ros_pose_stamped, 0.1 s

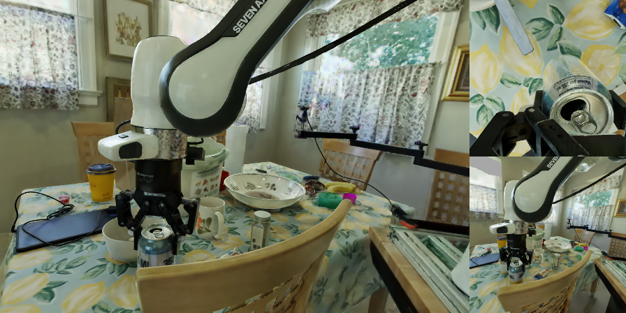R 609 79 123, 1 1 -100, -100 -10 -1, 66. Camera 424 453 384, 15 -97 -21, -98 -17 7
pose: {position: {x: 0.6095, y: 0.0788, z: 0.1226}, orientation: {x: -0.741, y: 0.672, z: -0.003, w: 0.007}}
gripper: {position: 0.0664}

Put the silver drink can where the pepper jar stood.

pose: {position: {x: 0.5973, y: 0.0760, z: 0.1421}, orientation: {x: -0.742, y: 0.670, z: 0.003, w: -0.002}}
gripper: {position: 0.0665}
